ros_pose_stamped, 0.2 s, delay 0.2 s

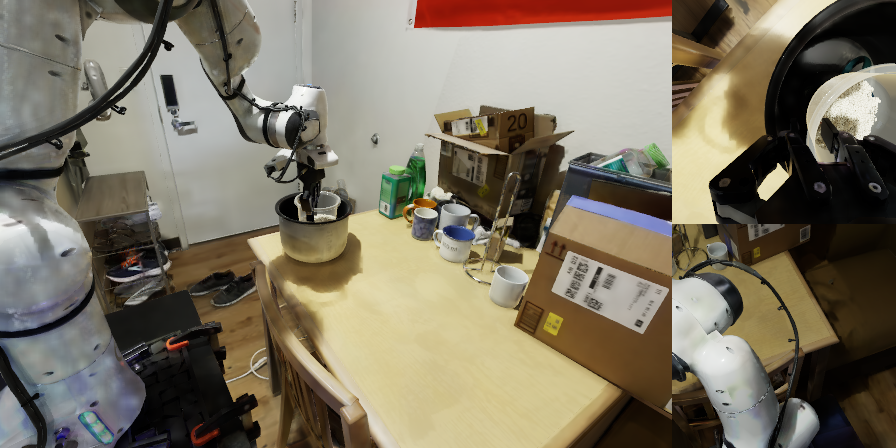R 551 250 154, 4 4 -100, 72 69 6, 32. Camera 123 -473 573, 51 72 -47, 82 -57 3
pose: {position: {x: 0.5510, y: 0.2495, z: 0.1542}, orientation: {x: 0.393, y: 0.919, z: 0.028, w: 0.012}}
gripper: {position: 0.0320}

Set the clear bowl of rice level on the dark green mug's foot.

pose: {position: {x: 0.5531, y: 0.2512, z: 0.1626}, orientation: {x: 0.393, y: 0.919, z: 0.029, w: 0.013}}
gripper: {position: 0.0311}
